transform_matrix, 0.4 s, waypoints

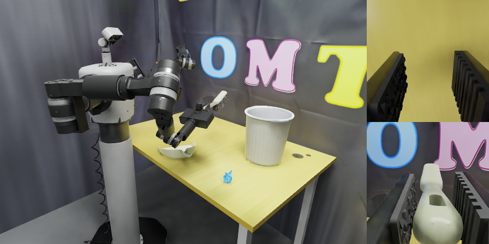R 501 -25 301, 41 85 32, 90 -44 1, 22. L 263 283 219, -26 12 -96, -58 77 25, 27. Camera 504 -1153 627, -10 93 -34, 99 10 0
right matrix: -0.153 0.899 0.410 0.501 -0.283 -0.438 0.854 -0.025 0.947 0.015 0.321 0.301; gripper: 0.022
left matrix: -0.771 -0.582 -0.258 0.263 -0.623 0.773 0.120 0.283 0.130 0.254 -0.959 0.219; gripper: 0.027

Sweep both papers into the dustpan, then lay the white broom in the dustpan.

right matrix: -0.181 0.881 0.438 0.513 -0.311 -0.473 0.824 -0.033 0.933 0.013 0.360 0.309; gripper: 0.000
left matrix: -0.770 -0.583 -0.257 0.264 -0.626 0.769 0.130 0.284 0.122 0.261 -0.958 0.219; gripper: 0.042
